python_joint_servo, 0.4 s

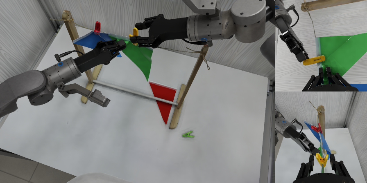R joints 112 22 -111 -74 93 14 45, 470 135 464, -2 89 -45, 100 2 -1, 38. L joints -22 90 42 -125 18 -3 18, 456 175 414, 75 -66 2, 7 5 -100, 9. Camera 134 23 897, 38 13 -92, 31 -95 0
right.servo_j([1.949, 0.382, -1.931, -1.287, 1.629, 0.247, 0.787])
right.gripper.move(0.038)
left.servo_j([-0.389, 1.569, 0.742, -2.183, 0.308, -0.053, 0.306])
left.gripper.move(0.009)

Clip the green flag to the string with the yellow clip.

right.servo_j([1.988, 0.419, -1.925, -1.291, 1.632, 0.274, 0.826])
left.servo_j([-0.377, 1.583, 0.754, -2.192, 0.314, -0.046, 0.331])
left.gripper.move(0.020)
